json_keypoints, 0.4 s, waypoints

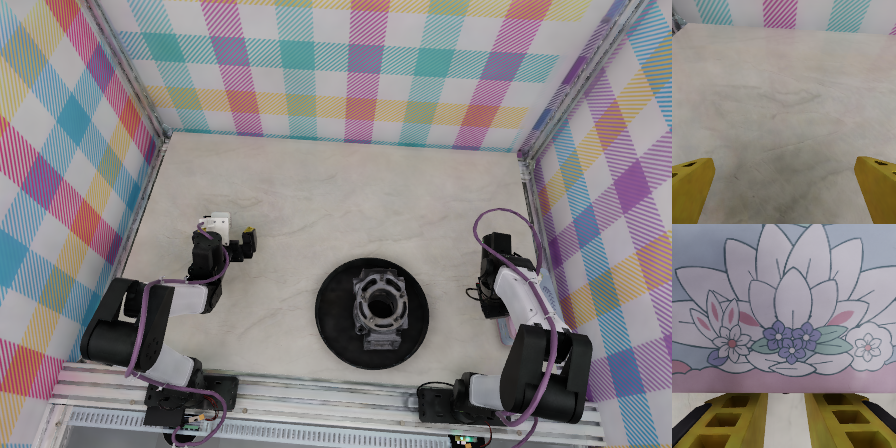R 227 -391 56, 2 -34 -94, -99 -11 2, 22. L 382 278 71, 89 2 -46, 4 -100 3, 93. Camera -90 -10 1000, 48 1 -88, 5 -100 1
{"right": {"points": [224.9, -349.9, 169.1, 248.0, -388.3, 55.8, 205.8, -392.8, 56.7]}, "left": {"points": [275.2, 276.0, 126.2, 383.8, 222.0, 72.6, 379.3, 334.8, 68.9]}}

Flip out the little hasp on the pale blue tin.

{"right": {"points": [229.2, -354.8, 201.4, 251.3, -383.5, 85.3, 212.2, -388.2, 85.8]}, "left": {"points": [275.2, 276.0, 126.3, 383.8, 222.0, 72.7, 379.3, 334.8, 69.0]}}
